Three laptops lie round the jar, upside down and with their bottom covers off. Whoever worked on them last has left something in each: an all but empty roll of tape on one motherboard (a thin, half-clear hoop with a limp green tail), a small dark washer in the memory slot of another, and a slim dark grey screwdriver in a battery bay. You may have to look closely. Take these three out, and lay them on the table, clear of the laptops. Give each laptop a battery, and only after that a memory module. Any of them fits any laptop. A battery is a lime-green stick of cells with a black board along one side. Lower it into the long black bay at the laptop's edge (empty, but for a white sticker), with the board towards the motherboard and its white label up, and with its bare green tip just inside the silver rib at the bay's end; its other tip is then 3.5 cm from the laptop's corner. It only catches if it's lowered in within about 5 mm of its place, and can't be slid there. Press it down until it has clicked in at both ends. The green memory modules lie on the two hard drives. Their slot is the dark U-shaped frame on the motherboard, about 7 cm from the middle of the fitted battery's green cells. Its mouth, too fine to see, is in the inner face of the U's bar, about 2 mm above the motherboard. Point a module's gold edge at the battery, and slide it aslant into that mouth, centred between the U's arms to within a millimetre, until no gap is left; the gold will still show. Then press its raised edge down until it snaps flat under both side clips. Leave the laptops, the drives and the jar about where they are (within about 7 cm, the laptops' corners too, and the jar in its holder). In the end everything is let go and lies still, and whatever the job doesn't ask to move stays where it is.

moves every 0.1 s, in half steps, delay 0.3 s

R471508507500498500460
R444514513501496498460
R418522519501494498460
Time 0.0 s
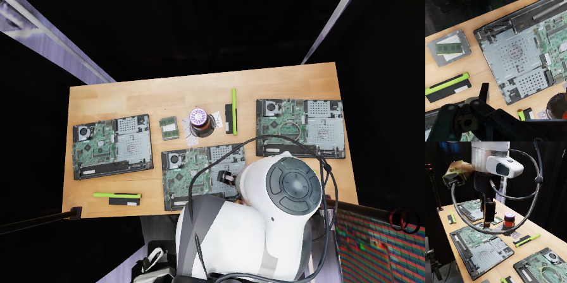C580 R510652241487599497405489529088e501539134

R429520516501496498460
R425522517500498500465
R423522519502498501475
R414524524502498501484
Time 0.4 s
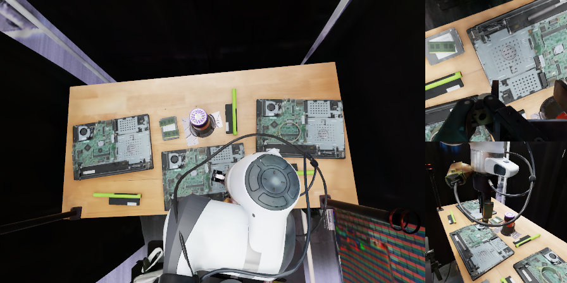C580 R503654242489599497404490526062e500539136

R431518520502500501493
R427518522500500500500
R424518525500500500500
R412518530502498501500
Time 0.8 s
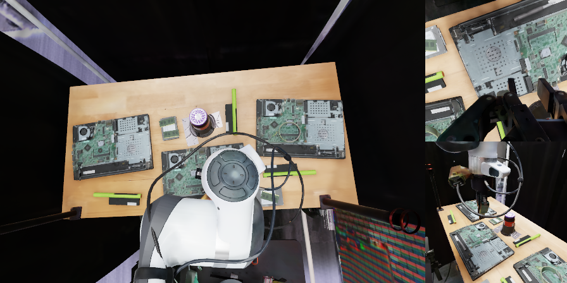C580 R492657244490599497403491522032e499539139

R428514526
R424516527499500502500
R421518528499500502500
R410520531500498500500
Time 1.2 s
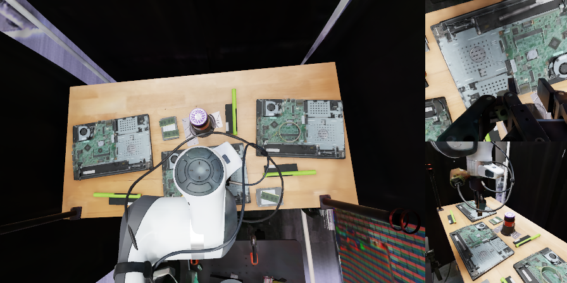C580 R481660246491600498402492519032e498539143

R427516527
R424518527500498500500
R424518530500498500500
R415520532501496498500
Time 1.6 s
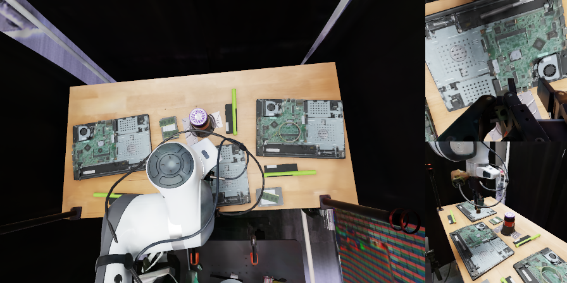C580 R470663249491600498402492516032e497540148

R433518527
R431520528500498497500
R427520530500496494500
R418522535501496496500
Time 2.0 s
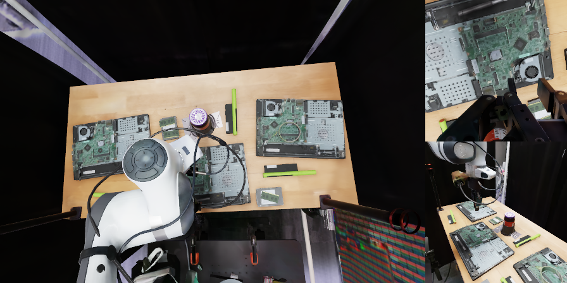C580 R460665251490600498401491514032e495540153

R433518530
R430520530500498497500
R426522532501496496500
R415524535501496496500
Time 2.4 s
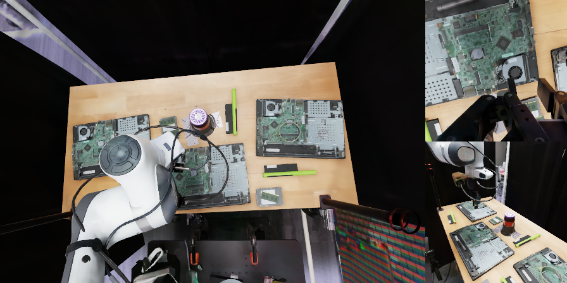C580 R448669254492600498401492510032e493542161

R431520528
R427522530500498497500
R425522533501496496500
R415524535501496496500
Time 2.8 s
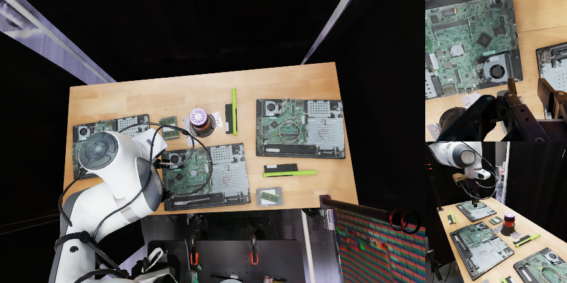C580 R438671256493600499401493507032e491545168

R430520530
R427522530500496497500
R426522532
R416524534500496494500
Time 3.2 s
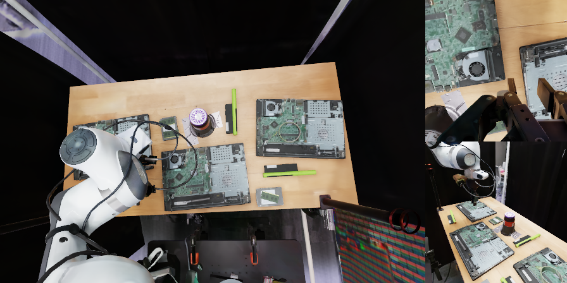C580 R428674259493600499400493504032e488548174

R433520527500498494500
R428522526498496493500
R427522527498496493500
R419524531498496493500
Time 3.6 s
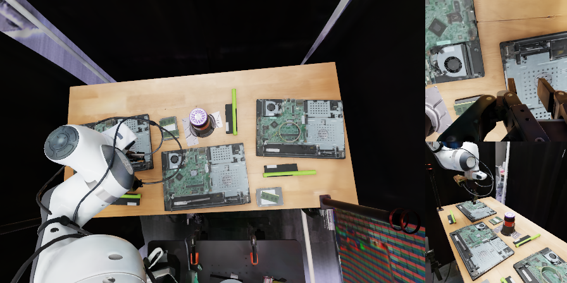C580 R416677262493600500400493501032e484553181

R437520528498498493500
R433522530498498493500
R430524533499496492500
R419526536501496493500
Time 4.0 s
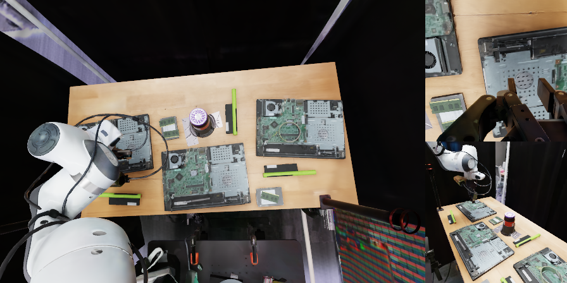C580 R404680264494600500400494497032e479558187

R437522531501498493500
R433524530501498493500
R430526533499498492500
R419526536501496490500
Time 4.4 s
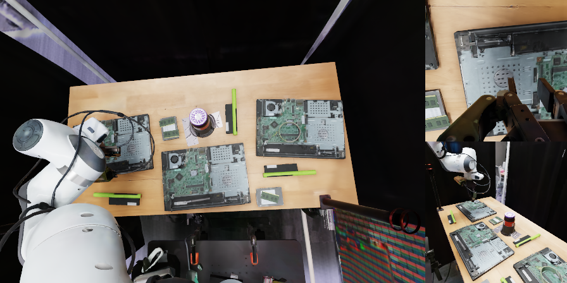C580 R394683267494600499400494494032e473565192

R436522532501498493500
R432526534501498493500
R435526534501498493500
R433524535502498491500
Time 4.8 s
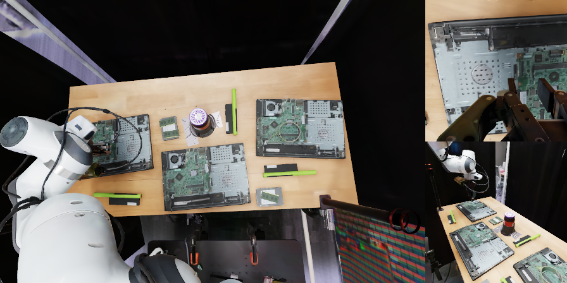C580 R383686269495600499401495490032e467572195

R437524533502498491500
R455520528502500491500
R469524524502500494500
R481526523502502494500
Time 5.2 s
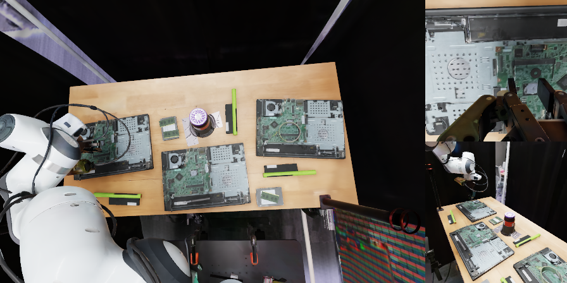C580 R373688271496600499401496488032e460581198

R487526521502502494500
R490526518501500493500
R493522515501500493500
R491520513502500494500
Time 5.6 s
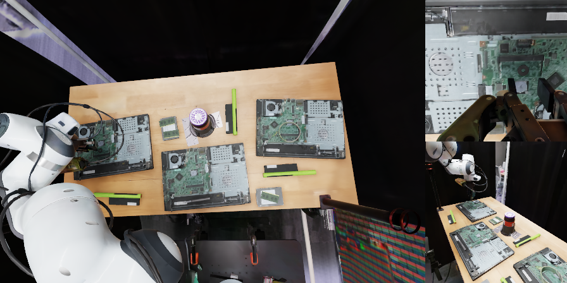C580 R367692273496600499401496487032e456589199

R494520513502500494500
R494520513502500494500
R498516512502500494500
R501510511504500493500
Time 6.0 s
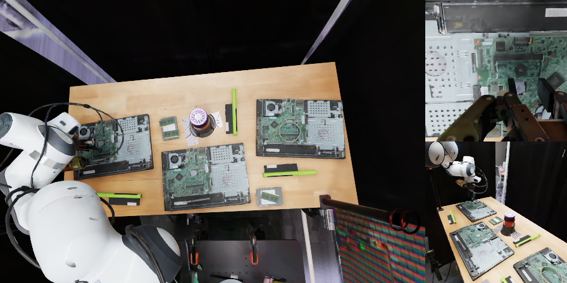C580 R365695274497600499401496487032e454593200

R504506508502500491500
R505502510501500493500
R506500508502500494500
R506502508502500494500
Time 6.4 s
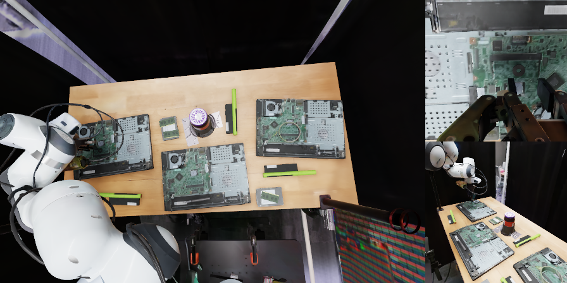C580 R364697274496600499401496487032e453595200

R505502507
R502502504
hold
hold
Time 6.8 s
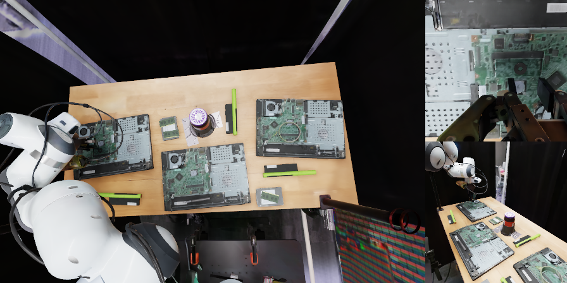C580 R365697275498600499401498486032e453596200

hold
hold
hold
hold
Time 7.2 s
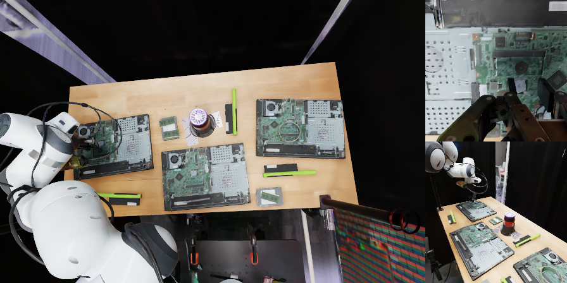C580 R365697275500600500401500486032e452597200

hold
R498514496
R497530495
R494542495500498500500
R493548496
R489536501
R488530505
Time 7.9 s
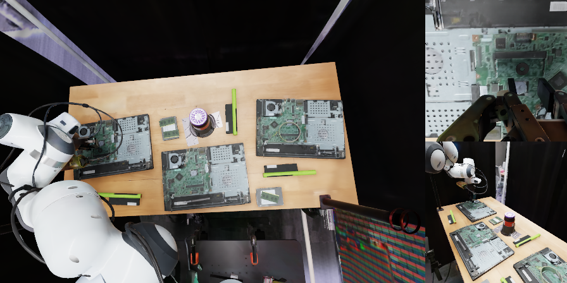C580 R365699275500600499401500487032e451598200

R488524508
R488520508
R489520507
R489520507
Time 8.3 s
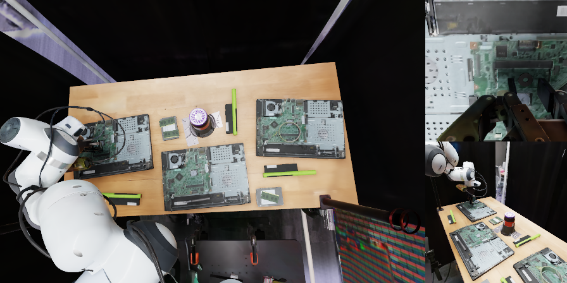C580 R365704274501600498401501486032e450601200

R491518508
R491516508
R491516508
R491514508
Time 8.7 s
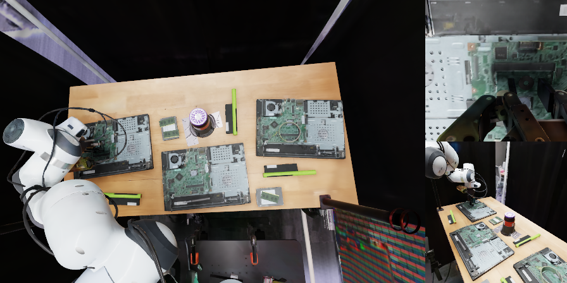C580 R365707274501600498401501486032e450603200

R489512507
R489508507
R490508505
R492508506
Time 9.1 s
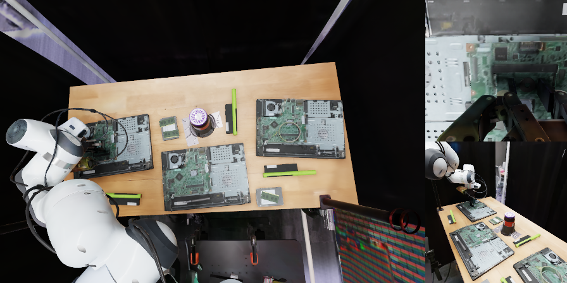C580 R365708274501600499401501486032e450604200

R492508506
R493508505
R496508502
R497508500
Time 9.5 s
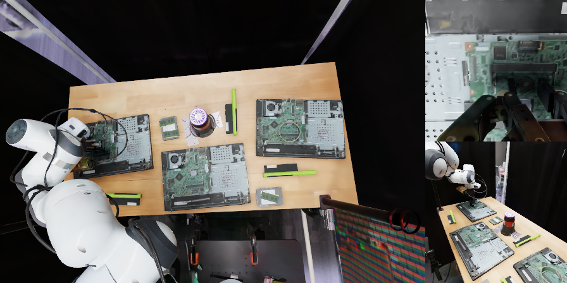C580 R364708274501600499401501486032e450604200

R500508500
R500508500
R500508500
R501506498499498502468
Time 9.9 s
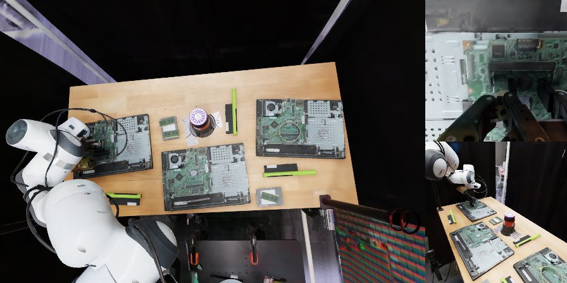C580 R364709275500600500401500486032e450605200

R503502497499498502468
R504502495499498502470
R510504495498498499480
R510504495498498499483
R510504495498498499483
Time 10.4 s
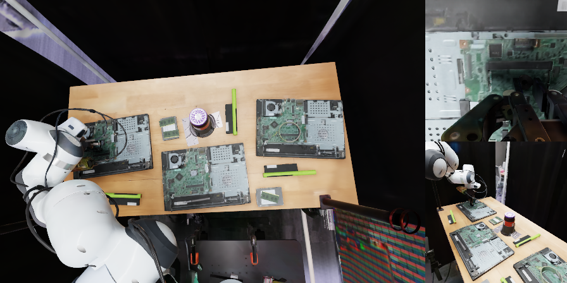C580 R363708275499600501401499486019e449605200

R510504495498498499483
R510504495
R510504495
R510504495
R512460492498500499490
R516416490
R536396476498510499490
R558382457496520499490
R583406437494530498490
R596434421493534499490
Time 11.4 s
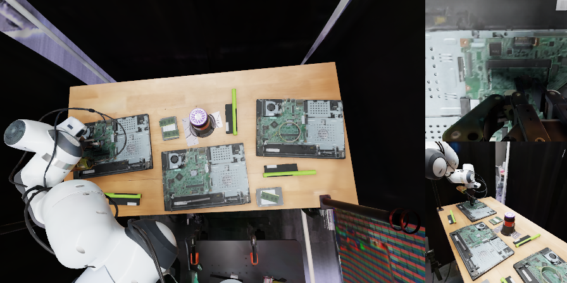C580 R363707275499600501401499486018e450604200

R604458412494536500490
R607472408494538500490
R609476406494540500490
R607474405494540500490
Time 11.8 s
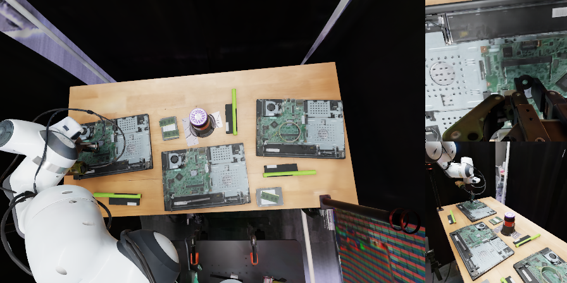C580 R370696272499600502400499498018e455588198

R606470406496540502490
R605468408497542500490
R603468409497542500490
R602468408497542503490
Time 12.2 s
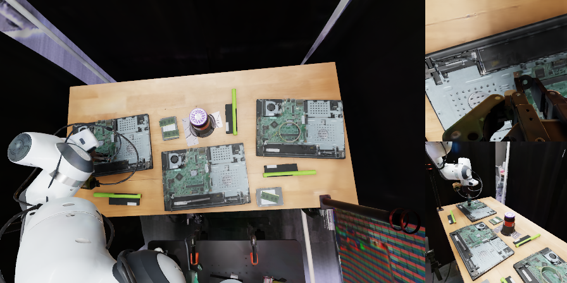C580 R382697263500600501401500515018e461575194

R601468410497540503490
R599470411497540503490
R599472414499540502490
R597474414499542502490
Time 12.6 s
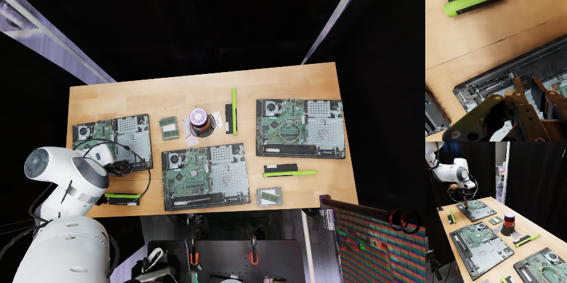C580 R393697254501600501405500531018e466566188

R591476417499540502490
R575502430497532503490
R558524444499526504490
R538524459499518504490
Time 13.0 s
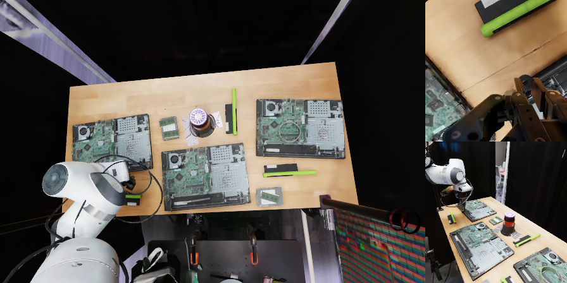C580 R407697244501600501413501550018e472557181

R522528471499512502490
R509528484499508502490
R501530490499506502490
R498532493
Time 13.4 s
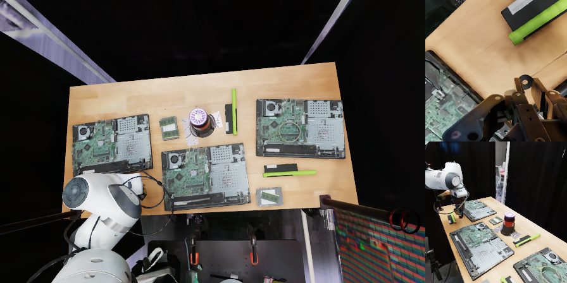C580 R415702237500600501419500558018e474555179

R498522493
R497518495
R495514496
R496508499
